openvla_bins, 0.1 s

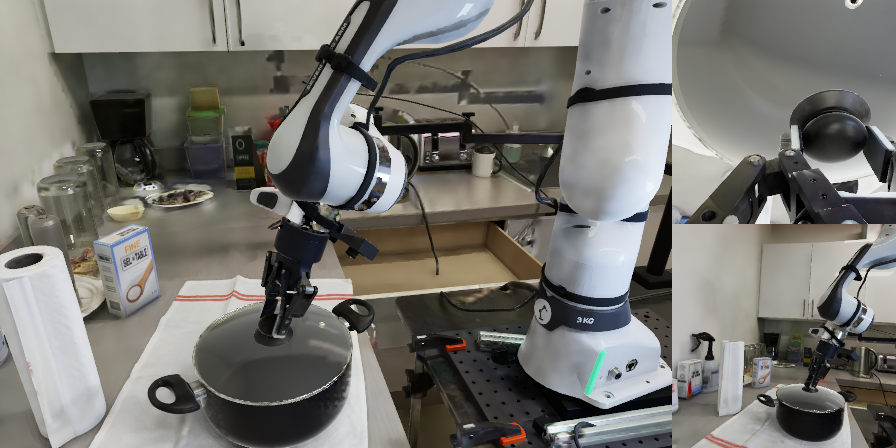R -98 151 717, -34 92 21, 49 36 -80, 48. Camera 795, 0 -91 -41

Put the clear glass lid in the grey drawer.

128 114 128 128 132 130 23
